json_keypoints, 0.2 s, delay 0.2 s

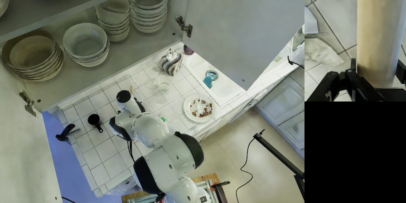R 533 117 71, 10 -3 -99, 20 98 -1, 58. Camera 56 98 1201, 44 -11 -89, -24 -97 0
{"arm": {"points": [521.4, 120.0, 189.9, 525.2, 78.2, 70.9, 541.0, 155.0, 70.2]}}

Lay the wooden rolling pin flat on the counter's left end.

{"arm": {"points": [455.5, 212.5, 196.4, 463.6, 190.8, 77.1, 471.4, 227.8, 76.9]}}
